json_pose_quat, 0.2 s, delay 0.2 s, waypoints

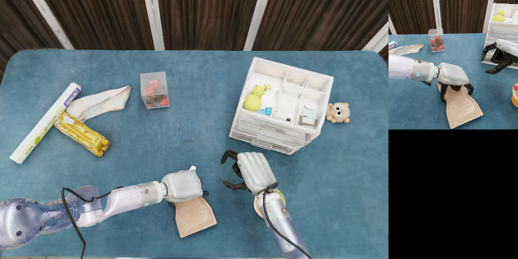R 397 -100 115, 1 82 -58, 97 12 20, 45, tips -25 94 122, -39 131 139, -37 82 86, -50 86 73, -62 84 60. L 327 3 13, -32 -7 -94, 29 -96 -3, 87, tips 7 80 134, 21 153 141, 25 85 86, 40 87 72, 54 84 62. Camera 232 -14 857, 36 0 -93, 4 -100 1
{"right": {"position": [0.397, -0.100, 0.115], "rotation": [0.280, -0.554, -0.694, -0.364], "gripper": 0.045, "thumb": [-0.025, 0.094, 0.122], "index": [-0.039, 0.131, 0.139], "middle": [-0.037, 0.082, 0.086], "ring": [-0.050, 0.086, 0.073], "little": [-0.062, 0.084, 0.060]}, "left": {"position": [0.327, 0.003, 0.013], "rotation": [0.011, 0.974, 0.149, -0.168], "gripper": 0.087, "thumb": [0.007, 0.080, 0.134], "index": [0.021, 0.153, 0.141], "middle": [0.025, 0.085, 0.086], "ring": [0.040, 0.087, 0.072], "little": [0.054, 0.084, 0.062]}}

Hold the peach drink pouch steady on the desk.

{"right": {"position": [0.397, -0.099, 0.114], "gripper": 0.043}, "left": {"position": [0.324, 0.002, 0.013], "rotation": [0.009, 0.979, 0.128, -0.160], "gripper": 0.043, "thumb": [0.007, 0.079, 0.135]}}
